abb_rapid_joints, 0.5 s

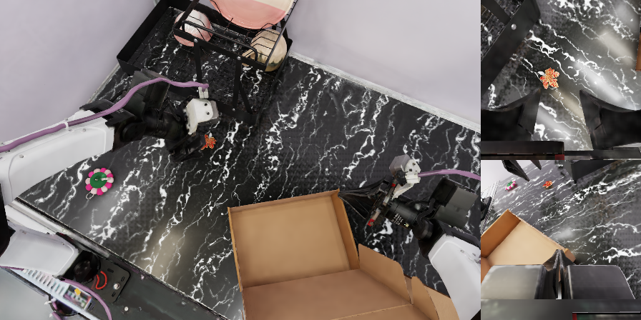R joints 0 118 70 -9 -76 -36, 403 -145 79, 14 97 -20, 92 -20 -34, 0. L joints -4 93 56 -18 30 36, 369 213 73, 45 -54 -71, -76 -64 0, 66. Camera 146 -20 750, 31 17 -94, 45 -89 -1
T_ROB_R: MoveAbsJ [-0.1,118.1,69.6,-8.7,-75.8,-35.9], vmax, fine, tool0;
T_ROB_R: g_MoveTo 0.0;
T_ROB_L: MoveAbsJ [-4.5,93.3,55.9,-18.3,30.1,36.2], vmax, fine, tool0;
T_ROB_L: g_MoveTo 65.9;

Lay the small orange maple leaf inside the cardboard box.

T_ROB_R: MoveAbsJ [0.1,119.2,69.3,-9.4,-73.4,-35.9], vmax, fine, tool0;
T_ROB_L: MoveAbsJ [-2.4,99.9,61.6,-17.7,34.8,38.9], vmax, fine, tool0;
T_ROB_L: g_MoveTo 65.6;
